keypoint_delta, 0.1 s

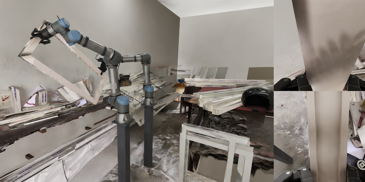R -450 200 1894, -31 78 -54, -86 2 51, 47. L -811 -129 1298, -90 39 18, 40 61 68, 52. Camera 600, 0 21 98, 100 0 0

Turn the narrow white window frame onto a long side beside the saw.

R499493502467504526537502485 L496516495485475476517525529
